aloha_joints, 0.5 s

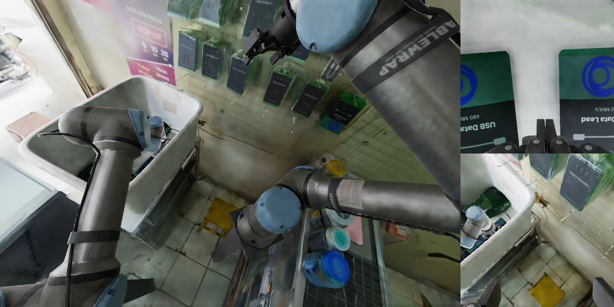R joints -72 -54 -110 -79 84 15, 370 -353 435, 48 3 -88, 2 -100 -2, 88. L joints -107 -170 -66 -36 89 299, 664 -36 -346, 0 0 -100, 69 -72 0, 3. Camera -59 -40 663, 49 -36 -80, -37 -91 19
[-1.862, -2.970, -1.143, -0.627, 1.554, 5.223, 0.04, -1.251, -0.940, -1.922, -1.385, 1.468, 0.269, 1.00]

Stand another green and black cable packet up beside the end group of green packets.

[-1.863, -2.986, -1.134, -0.625, 1.554, 5.222, 0.04, -1.251, -0.940, -1.922, -1.385, 1.468, 0.269, 1.00]
